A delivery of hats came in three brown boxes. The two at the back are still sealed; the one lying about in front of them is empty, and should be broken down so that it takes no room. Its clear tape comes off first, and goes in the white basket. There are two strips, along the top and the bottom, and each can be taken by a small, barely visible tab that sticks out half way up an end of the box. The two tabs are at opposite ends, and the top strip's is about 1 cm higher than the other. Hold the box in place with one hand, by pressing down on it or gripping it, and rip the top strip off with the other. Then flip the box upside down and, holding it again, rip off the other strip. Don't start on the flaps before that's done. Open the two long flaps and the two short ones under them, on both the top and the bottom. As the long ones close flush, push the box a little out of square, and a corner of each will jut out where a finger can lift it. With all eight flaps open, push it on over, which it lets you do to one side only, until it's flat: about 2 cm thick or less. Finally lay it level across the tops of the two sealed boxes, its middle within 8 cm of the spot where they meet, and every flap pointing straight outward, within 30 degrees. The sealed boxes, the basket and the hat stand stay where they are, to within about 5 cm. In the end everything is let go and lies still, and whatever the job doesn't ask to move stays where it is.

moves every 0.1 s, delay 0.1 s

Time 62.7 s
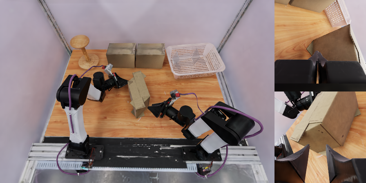C559 R516689338427507568554567552041 L483701389580519557548423458000

R511494493472531533500 L498478501488513497500
R512496494473532532500 L498477500488512497500
R514500495473532530500 L497477499488512497500
R515503494474531528500 L497477499489512497500
R514504493474530526500 L496476500489512497500
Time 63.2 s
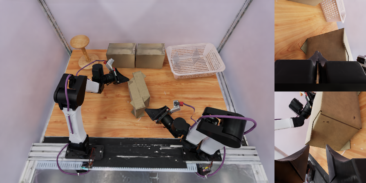C559 R512685331445506583531594513041 L484696390587523544541416463000

R510503494477526522500 L496476502492511498500
R507503494480522519500 L495477502494510498500
R507505497486516511500 L495481502497507498500
R506509497490510504500 L494484503499505499500
R508513500494507498500 L494488502500504499500
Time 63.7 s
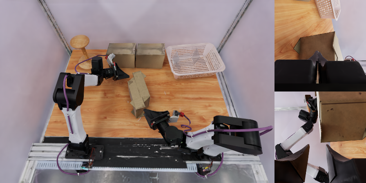C559 R509680327458510590501599489041 L484690391591524534536413466000

R508512501496505496500 L494489503501503499500
R509514501497503494500 L494491502
R508514501498502493500 L493492502
R508512500499502493500 L493492503
R507512500499502493500 L493492503
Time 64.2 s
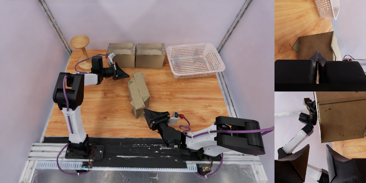C559 R510680327460512591499599487041 L484689391591524533535413467000

R507511500499502494500 L494492503
R505510500499501495500 L497495501
R504507500499500496500 L500497499
R503505500 L501499499
R502503500
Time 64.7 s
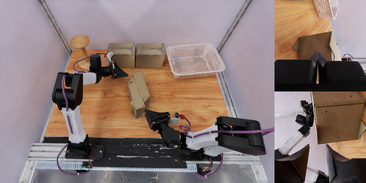C559 R511682327462514592503599486041 L482688392592523532534413465000

R502503500 L501498501
R501504500 L501498501
R501503500
hold
hold
